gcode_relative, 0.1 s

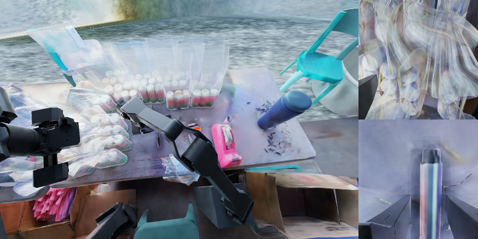R 351 78 19, 17 -26 -95, -1 -96 26, 30. L 223 318 236, 21 8 -97, -96 -17 -22, 86. Camera 81 4 635, 44 -5 -89, -10 -99 0

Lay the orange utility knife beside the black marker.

T1 G91 G1 X0.5 Y1.6 Z5.9 A0.0 B0.0 C0.3 S29.4
